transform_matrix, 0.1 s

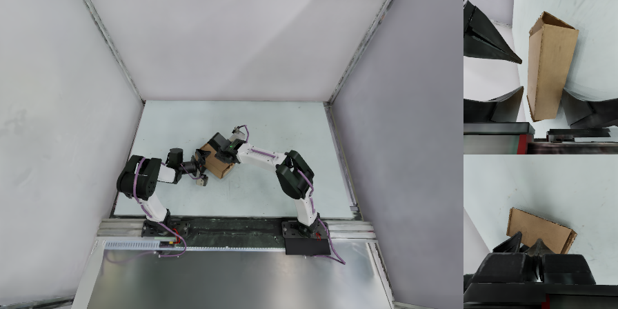R 327 68 94, 59 12 -80, -37 -84 -40, 0. L 328 139 48, 35 -85 -39, -45 21 -87, 82. Camera -179 2 985, 50 2 -87, 1 -100 -1
right matrix: 0.715 -0.371 0.592 0.327 -0.535 -0.836 0.123 0.068 0.450 -0.405 -0.796 0.094; gripper: 0.000
left matrix: -0.824 -0.447 0.348 0.328 -0.475 0.210 -0.855 0.139 0.309 -0.870 -0.385 0.048; gripper: 0.082

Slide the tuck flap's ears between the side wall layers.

right matrix: 0.714 -0.372 0.594 0.327 -0.536 -0.835 0.122 0.068 0.450 -0.405 -0.796 0.094
left matrix: -0.828 -0.450 0.335 0.323 -0.495 0.303 -0.815 0.141 0.265 -0.840 -0.474 0.041; gripper: 0.081
